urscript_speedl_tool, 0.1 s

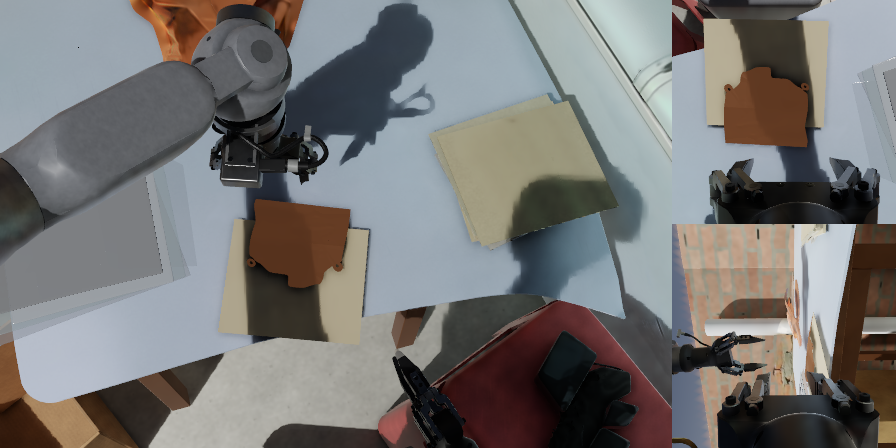R 81 1040 229, -52 0 86, 0 100 0, 40. L -88 988 457, 1 100 7, -100 0 6, 85. Camera 1106, 0 93 37, 100 0 0

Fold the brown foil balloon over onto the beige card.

speedl(in_tool([0.000, 0.000, 0.000, 0.00, 0.00, 0.00]), a=5) # right
rq_move(139) # right
speedl(in_tool([-0.004, 0.002, 0.015, 0.01, 0.00, -0.03]), a=5) # left
rq_move(8) # left
